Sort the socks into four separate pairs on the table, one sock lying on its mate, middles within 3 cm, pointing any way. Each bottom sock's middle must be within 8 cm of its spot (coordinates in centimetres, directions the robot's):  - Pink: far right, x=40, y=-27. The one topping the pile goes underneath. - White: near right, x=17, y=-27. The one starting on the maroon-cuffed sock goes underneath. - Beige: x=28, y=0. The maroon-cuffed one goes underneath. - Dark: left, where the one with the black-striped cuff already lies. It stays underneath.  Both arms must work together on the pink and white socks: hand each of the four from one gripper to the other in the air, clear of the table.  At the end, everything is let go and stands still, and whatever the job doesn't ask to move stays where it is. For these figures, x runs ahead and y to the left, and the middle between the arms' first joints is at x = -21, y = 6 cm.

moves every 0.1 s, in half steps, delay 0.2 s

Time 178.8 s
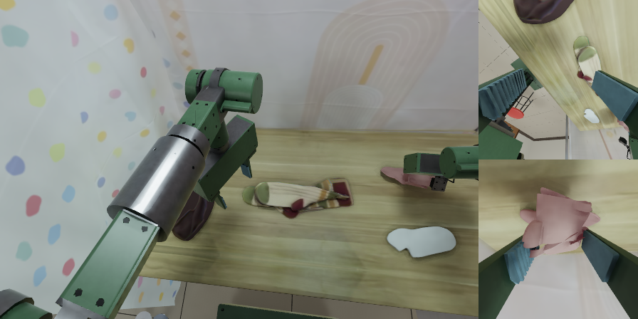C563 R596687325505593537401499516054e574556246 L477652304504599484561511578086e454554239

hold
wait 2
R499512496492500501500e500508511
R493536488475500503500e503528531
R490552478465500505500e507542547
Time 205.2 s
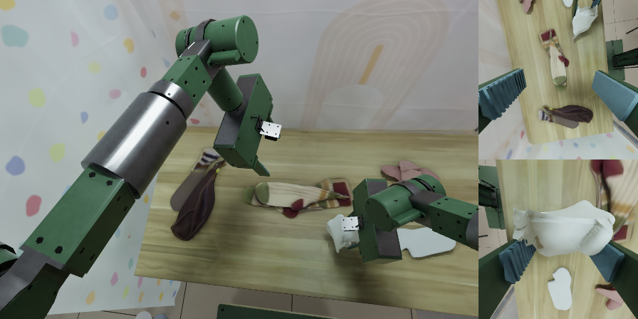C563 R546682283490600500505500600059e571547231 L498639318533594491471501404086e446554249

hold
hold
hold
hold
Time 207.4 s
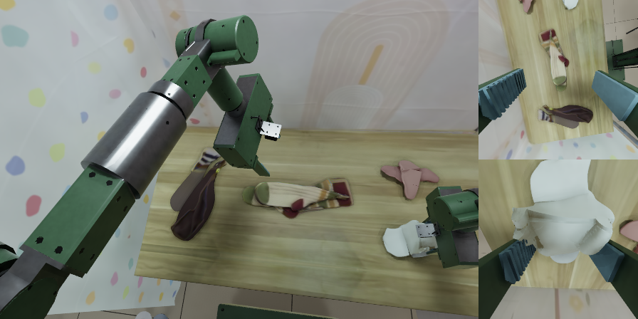C563 R592694281509600500505500600059e572550238 L498639318533594491471501404086e446554249

R527514498499500492500e507508512
R519510499
R517508500500500496500
R523510498499500492500
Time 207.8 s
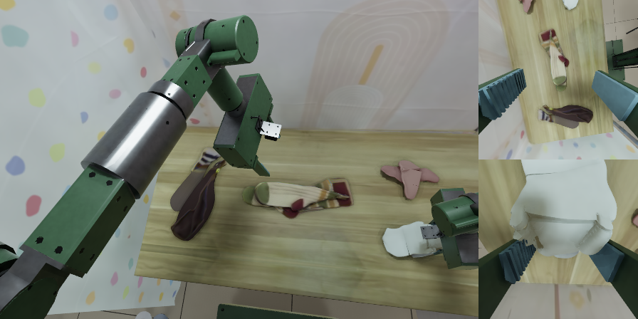C563 R597696280515599499505500600059e571552241 L498639318533594491471501404086e446554249

R526512496499500492500
R527512498501500491500
R527512498501500491500
R525512499499500492500e499512513
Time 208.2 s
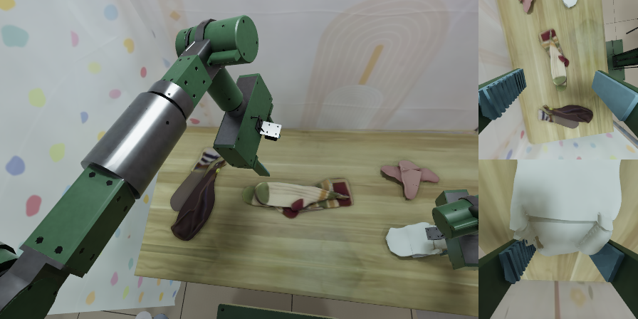C563 R602698280520598500505499600059e569554243 L498639318533594491471501404086e446554249

R523510498499500492500e507508512
R511504500499498496522
R502502499500500500522
R500500500500500500510
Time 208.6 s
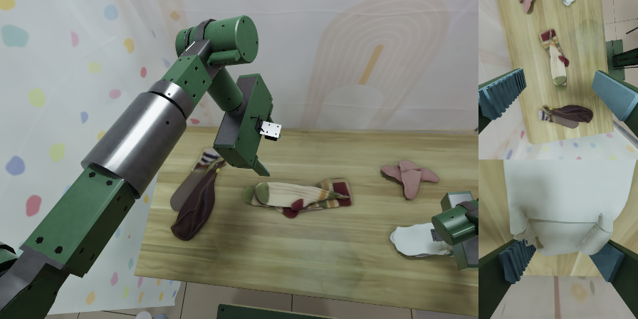C563 R607700280525597499505499600070e568556245 L498639318533594491471501404086e446554249

hold
hold
hold
R500488500500500504505
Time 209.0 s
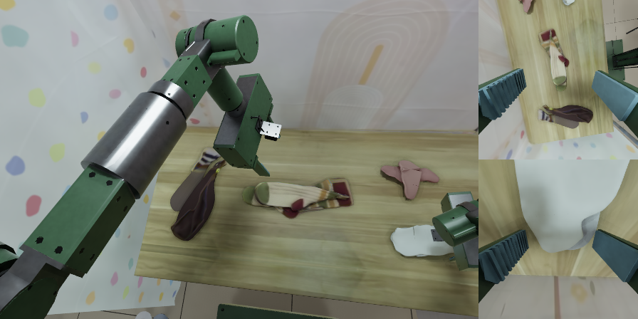C563 R607700280525597499505499600081e570555244 L498639318533594491471501404086e446554249

R500478500501500508505
R500472500502500510500
R498470501501500508500
R498470501501500508500
R498470501500500511500e551476472
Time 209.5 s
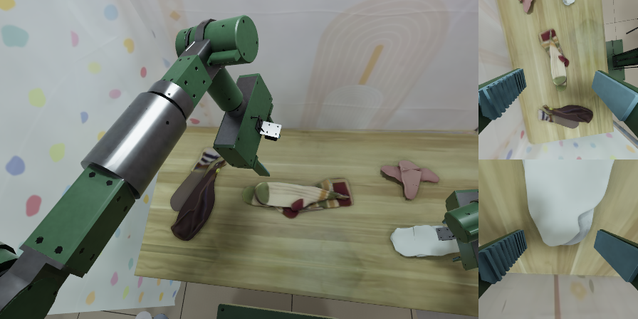C563 R607695279519598499505500600085e577552241 L498639318533594491471501404086e446554249

R501470502500502511500e556478473
R501472502502500510500
R500484500
R500494500
